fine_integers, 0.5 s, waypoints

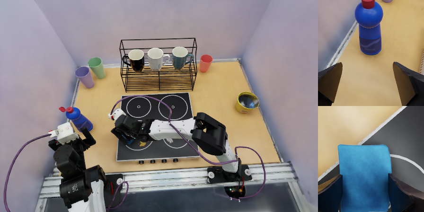R 225 187 66, 47 55 -69, 76 -65 0, 65. L 166 371 202, 90 37 -23, 38 -93 1, 84. Camera -129 27 879, 52 -2 -85, -7 -100 -2
22537,18663,6553,-23817,-10998,-10134,6539,16578,37082,20223,-22546,-4498,-17825,8373

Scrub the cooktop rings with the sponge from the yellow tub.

22379,16483,3127,-24532,-11838,-9099,2454,16555,37078,20244,-22537,-4492,-17833,8480
